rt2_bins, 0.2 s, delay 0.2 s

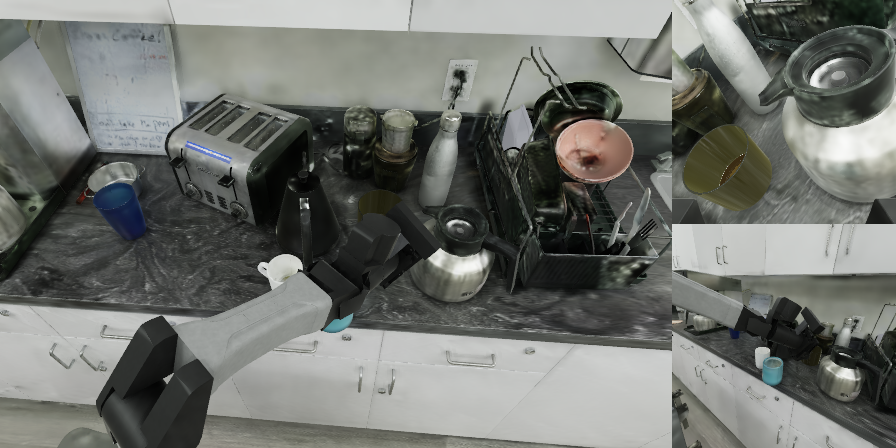R 480 -235 331, 85 -32 -42, -49 -78 -39, 34. Camera -2 -255 944, 65 16 -74, 24 -97 0

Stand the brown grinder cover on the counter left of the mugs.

0 145 135 130 112 134 130 135
